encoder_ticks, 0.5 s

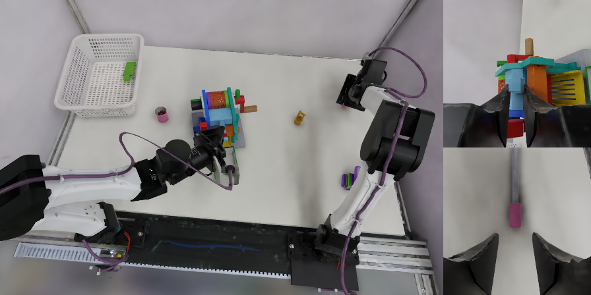R joints -13 120 83 -11 4 4, 507 -435 46, 64 -23 -74, -33 -94 1, 43. L joints -59 74 29 33 -10 71, 255 3 188, 65 -74 -18, -34 -7 -94, 14. Camera -122 -14 829, 46 2 -89, 7 -100 1
1901,3413,2996,1922,2099,2091,43,1377,2893,2376,2428,1931,2854,14

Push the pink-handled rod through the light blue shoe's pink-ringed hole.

1900,3464,3026,1946,2099,2090,42,1377,2893,2376,2428,1931,2854,0
